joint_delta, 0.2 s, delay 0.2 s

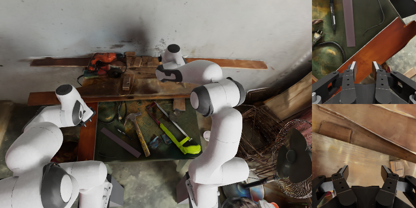R joints 0 31 15 -103 -11 144 -43, 680 -133 135, 18 6 -98, 32 -95 0, 63. L joints 3 -34 5 -166 4 133 89, 320 349 192, 1 0 -100, -78 63 0, 31. Camera -168 -15 1196, 51 -3 -86, -4 -100 2

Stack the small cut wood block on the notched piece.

R420510530533540425344499 L500500500500500500500499
